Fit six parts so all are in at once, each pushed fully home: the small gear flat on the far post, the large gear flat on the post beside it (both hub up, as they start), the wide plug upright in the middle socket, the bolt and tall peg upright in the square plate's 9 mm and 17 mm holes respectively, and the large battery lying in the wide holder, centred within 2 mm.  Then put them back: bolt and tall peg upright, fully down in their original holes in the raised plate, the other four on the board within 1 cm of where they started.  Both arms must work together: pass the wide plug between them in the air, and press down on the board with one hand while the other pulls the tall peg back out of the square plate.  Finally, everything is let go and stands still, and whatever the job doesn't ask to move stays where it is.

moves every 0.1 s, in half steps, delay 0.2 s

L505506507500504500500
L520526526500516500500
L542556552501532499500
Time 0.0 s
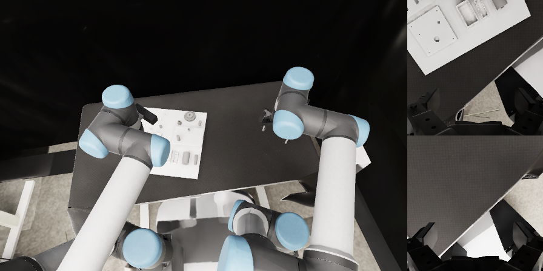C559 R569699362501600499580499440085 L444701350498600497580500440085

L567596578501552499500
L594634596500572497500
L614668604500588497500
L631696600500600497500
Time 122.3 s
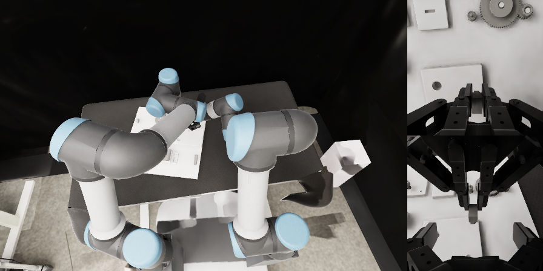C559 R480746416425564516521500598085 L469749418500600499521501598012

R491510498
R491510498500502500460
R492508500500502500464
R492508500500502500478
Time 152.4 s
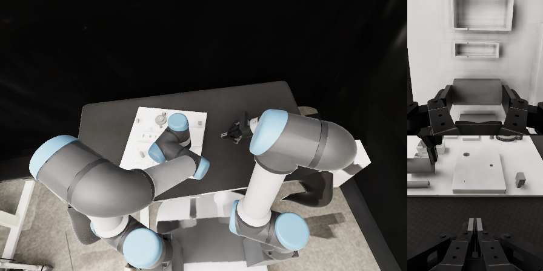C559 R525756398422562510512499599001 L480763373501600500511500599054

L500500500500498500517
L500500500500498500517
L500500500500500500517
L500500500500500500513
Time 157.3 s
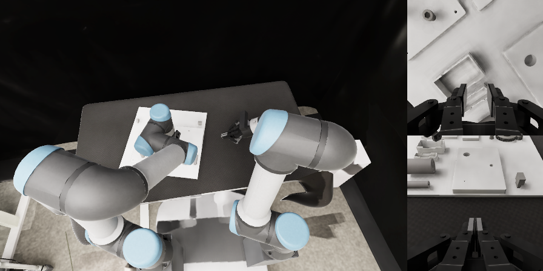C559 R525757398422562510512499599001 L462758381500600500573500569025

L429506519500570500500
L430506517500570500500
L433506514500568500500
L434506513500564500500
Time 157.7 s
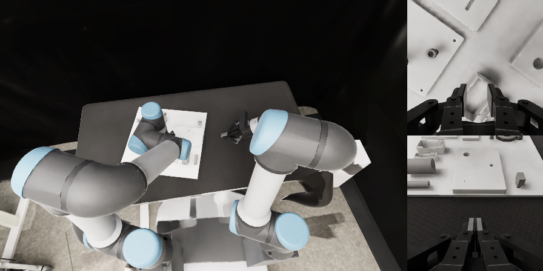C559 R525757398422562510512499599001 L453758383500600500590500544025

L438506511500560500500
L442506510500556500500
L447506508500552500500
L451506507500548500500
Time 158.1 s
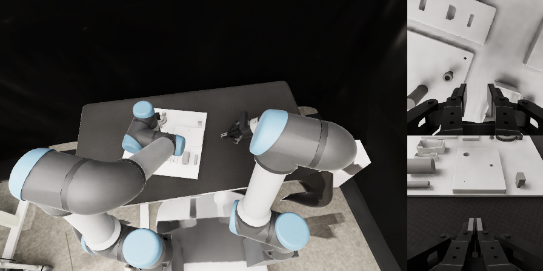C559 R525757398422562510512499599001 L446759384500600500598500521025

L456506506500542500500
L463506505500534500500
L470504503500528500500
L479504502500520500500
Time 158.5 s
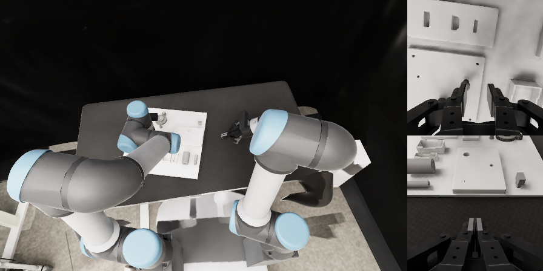C559 R525757398422562510512499599001 L440759385500600500600500498025

L487504502500512500500
L492502503500506500500
L496502502
L496502502
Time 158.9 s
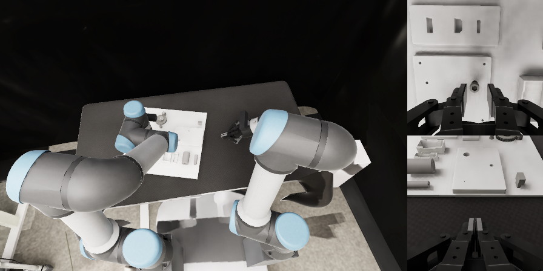C559 R525757398422562510512499599001 L437759386500600500599500489025

L497502500
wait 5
L500510500
L499526501
L499536501
L500532500
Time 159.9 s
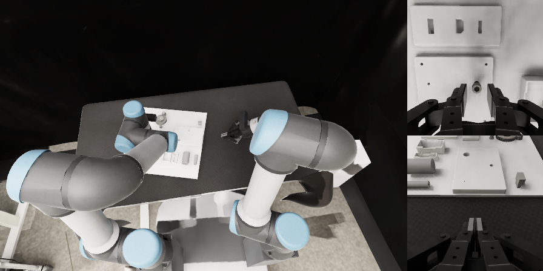C559 R525757398422562510512499599001 L436760386500600500599500488025

L500524497
L500514497
L500508497
L500506497
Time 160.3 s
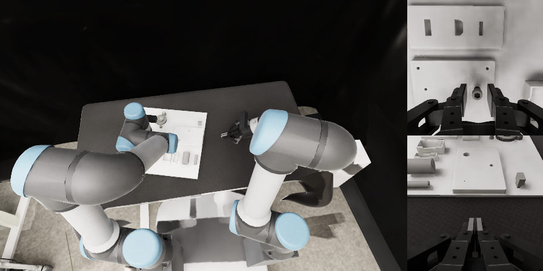C559 R525757398422562510512499599001 L436763386500600500599500488025

L500504494
L500502494
L500502497
hold
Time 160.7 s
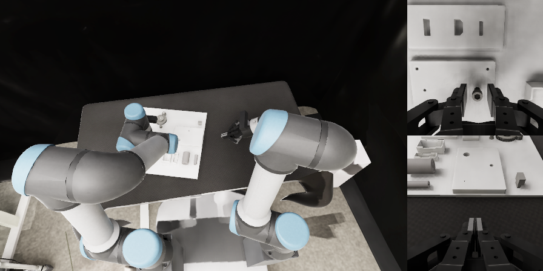C559 R525757398422562510512499599001 L436764386500600500599500488025

hold
hold
L500498500500500500475
L500498500500500500475
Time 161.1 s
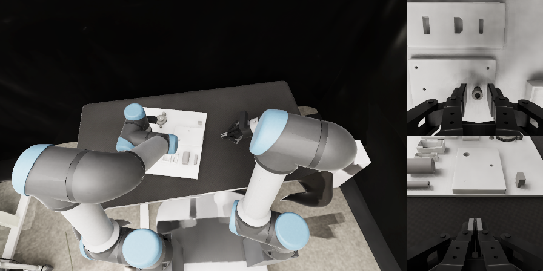C559 R525757398422562510512499599001 L436764386500600500599500488025

L500500500500500500475
hold
L500500500500500500488
L500500500500500500488
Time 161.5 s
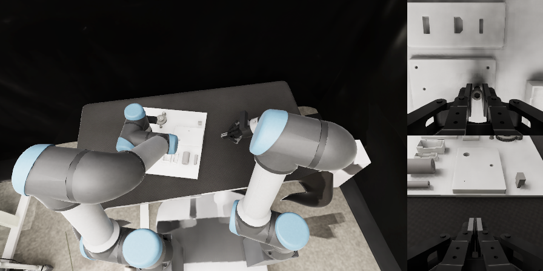C559 R525757398422562510512499599001 L436764386500600500599500488012

L500500500500500500488
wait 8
L501498501
L501496501
L501492501
L500490503
L500486503
L500482503
L500480503
L500478503
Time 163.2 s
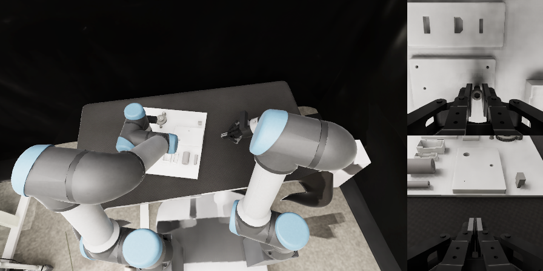C559 R525757398422562510512499599001 L436763386500600500599500488012

L501474501
L500470500
L507460504
L513454509
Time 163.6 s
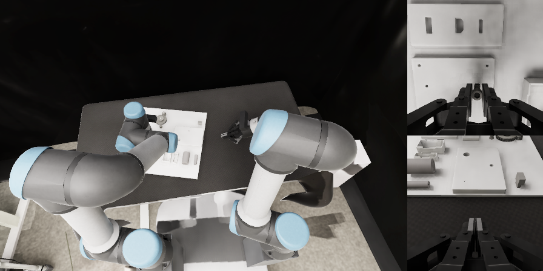C559 R525757398422562510512499599001 L436761386500600500599500488012

L515460511
L513470509
L509480508
L506488505
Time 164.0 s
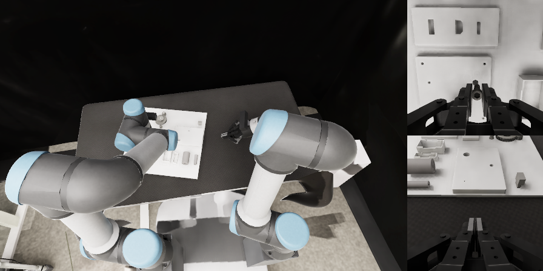C559 R525757398422562510512499599001 L437757386500600499599500488012

L504492504
L503494503
L503496503
hold
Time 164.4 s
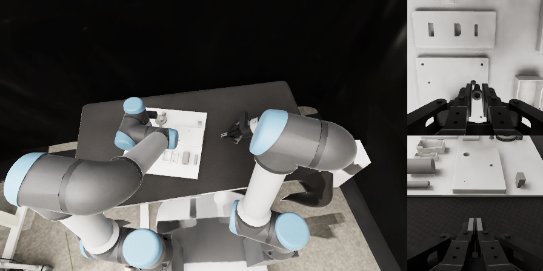C559 R525757398422562510512499599001 L438756387500600500599500488012

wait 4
L515502513
L559502554493500502490
L625506600487500505490
L695512639479500508490
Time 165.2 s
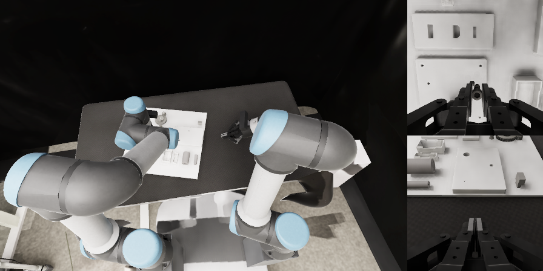C559 R525757398422562510512499599001 L439755388500600500599500488012

L671512618482500508490
L705520619481502512490
L710524605482502514490
L688526585484502512490
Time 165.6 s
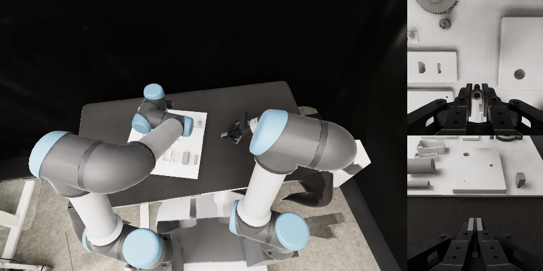C559 R525757398422562510512499599001 L456755401499600494599501488012

L640522557488500510490
L589516533492500506490
L546512515496500504490
L522508506
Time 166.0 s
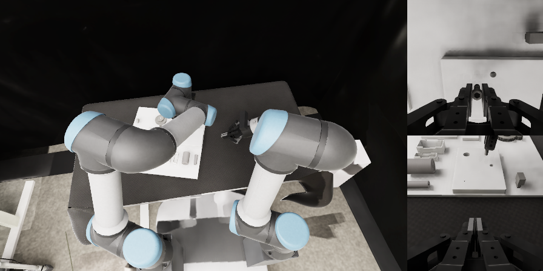C559 R525757398422562510512499599001 L478757412494599488599504487012

L509508502
L501506501
L499506501
L497504500
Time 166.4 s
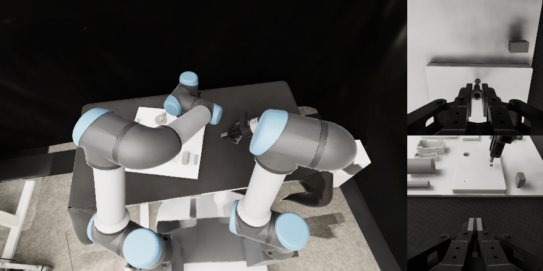C559 R525757398422562510512499599001 L483758413493599487599505487012

hold
hold
hold
hold
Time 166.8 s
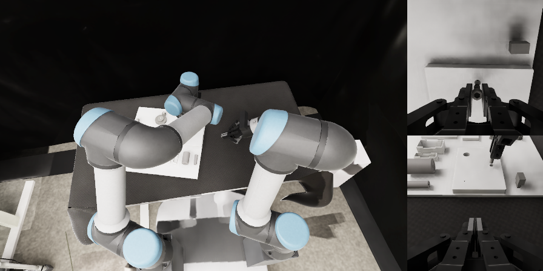C559 R525757398422562510512499599001 L483759414492599486599506487012

L499504499
L500506500
L500508500
L500510500
L499510499
L499510499
L499508499
L500508500
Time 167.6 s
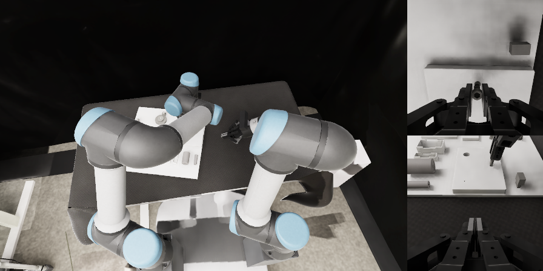C559 R525757398422562510512499599001 L483760414492599486599506487012

L500506500
L501504501
L500504503
L502504504
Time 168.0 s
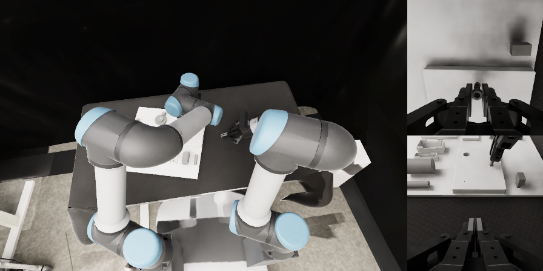C559 R525757398422562510512499599001 L483760414492599486599506487012

L500502503
L501502501504500498490
L500504500506500497490
L500504500510500495490
L499502499511500494490
L500498497513500495490
L500498497514500494490
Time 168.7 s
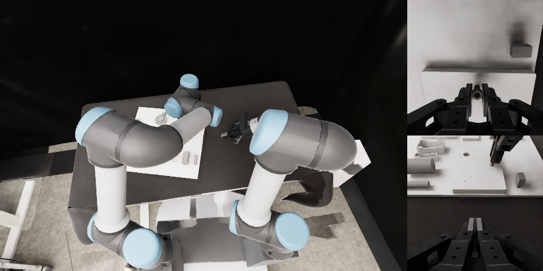C559 R525757398422562510512499599001 L483761414493599488599505487012

L500496497514500494490
L500498497514500494490
L500498497514500494490
L500498497514500494490
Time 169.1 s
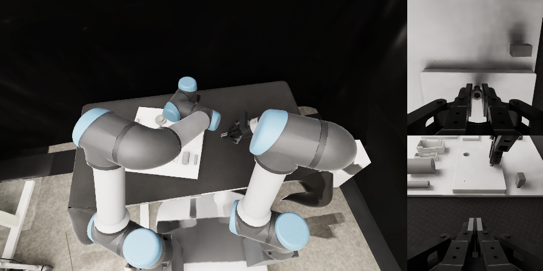C559 R525757398422562510512499599001 L483762413496600493599504487012

L500498497511500494490
L499500499511500494490
L499500499510500495490
L499500499507500495490
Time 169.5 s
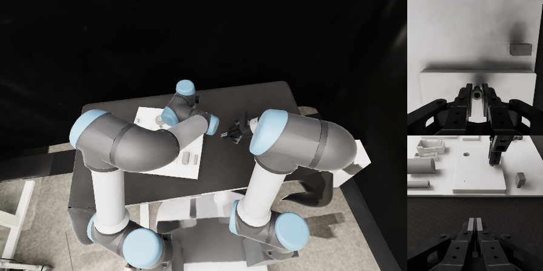C559 R525757398422562510512499599001 L483762413498600498599502487012

L500500500
L500502500
hold
L500502500
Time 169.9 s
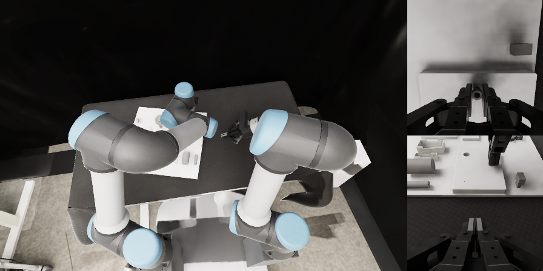C559 R525757398422562510512499599001 L483763413499600501599501487012

hold
hold
hold
hold
